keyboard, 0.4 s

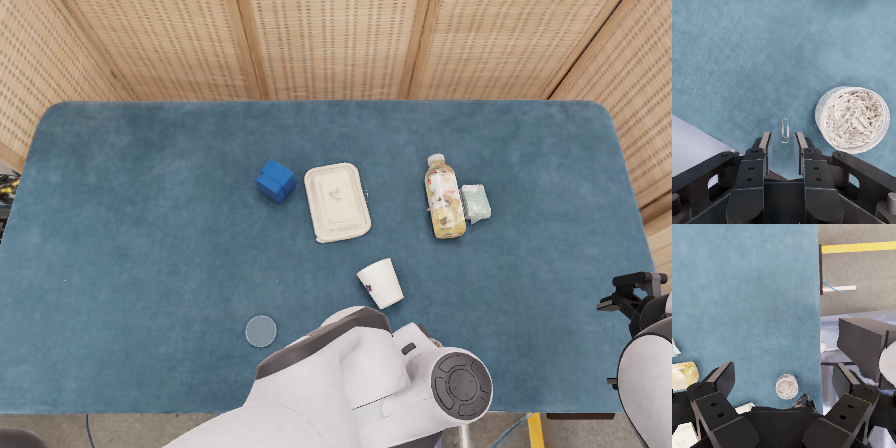R 350 554 49, 0 100 -2, -9 -2 -100, 85. L 134 810 0, 0 100 0, 84 0 55, 21. Camera 853, 0 93 36, 100 0 0

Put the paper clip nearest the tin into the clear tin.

L> d1 f8 w1
